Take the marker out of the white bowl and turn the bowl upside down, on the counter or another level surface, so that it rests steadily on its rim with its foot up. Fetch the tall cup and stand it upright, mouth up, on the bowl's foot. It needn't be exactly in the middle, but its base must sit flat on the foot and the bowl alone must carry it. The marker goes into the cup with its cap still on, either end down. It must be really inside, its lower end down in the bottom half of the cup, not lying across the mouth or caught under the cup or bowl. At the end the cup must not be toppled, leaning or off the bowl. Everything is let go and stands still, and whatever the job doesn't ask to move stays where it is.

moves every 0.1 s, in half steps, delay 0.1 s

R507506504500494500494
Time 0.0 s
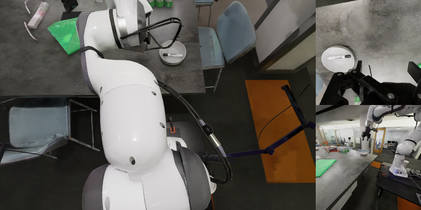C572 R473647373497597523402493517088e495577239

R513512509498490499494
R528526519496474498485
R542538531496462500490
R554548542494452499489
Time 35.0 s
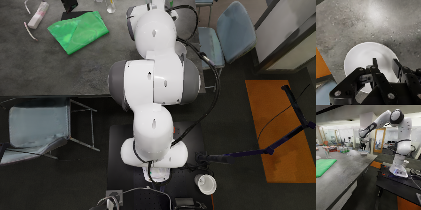C572 R510692402516598490410519539036e497586295

R471544564499474497500
R475544557499476497500
R479542548498480499500
R483540541498482499500
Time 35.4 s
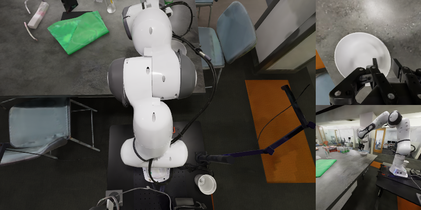C572 R505693409519598493408520533036e496588299

R488540536496482500500
R488540535496482500500
R487540534496482500500
R487542534496482500500
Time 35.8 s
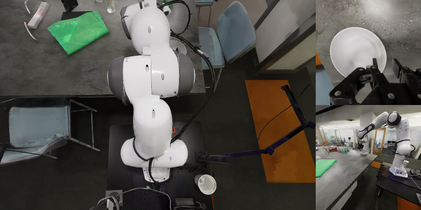C572 R503693412520598495407520530036e496589301

R489542530496484500500
R491540525496486500500
R495540522496488500500
R497538519496488500500
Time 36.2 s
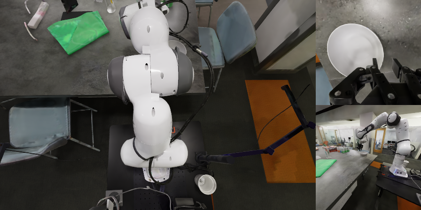C572 R502694413520598496406520528036e495590302

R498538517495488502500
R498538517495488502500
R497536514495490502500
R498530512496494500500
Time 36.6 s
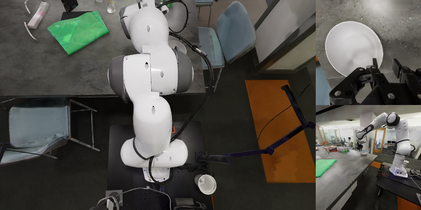C572 R502696414520598496405521525036e495591303

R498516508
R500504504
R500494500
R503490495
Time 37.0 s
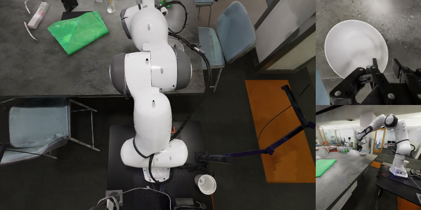C572 R502700416520598495405521523036e495593307

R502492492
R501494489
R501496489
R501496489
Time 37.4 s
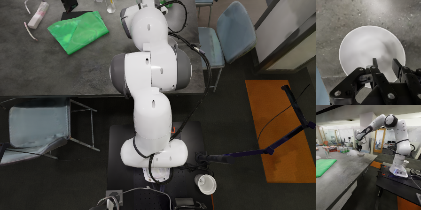C572 R502699417520598495405521523036e495593307

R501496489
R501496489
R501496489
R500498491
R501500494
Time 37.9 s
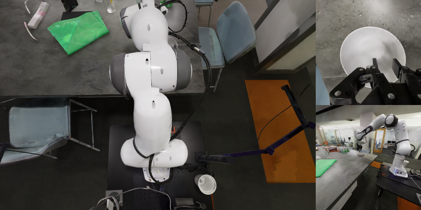C572 R502698416520598495405521523036e495593306

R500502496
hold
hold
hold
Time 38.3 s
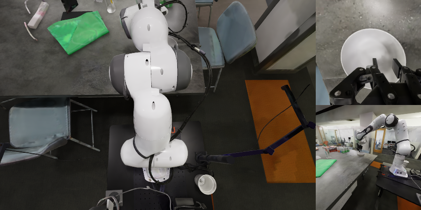C572 R502698415521598494405521522036e495593306

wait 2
R489506508502496501500
R476510510502492501500
R453524520502482501500
R435538529502472501500
R444540529502474501500
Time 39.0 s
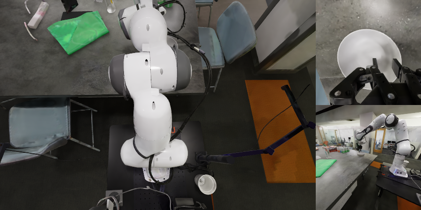C572 R497699416521598496404521517036e495593306

R457556529502478501500
R473564529502482501500
R483560527500486500500
R492560523500490500500
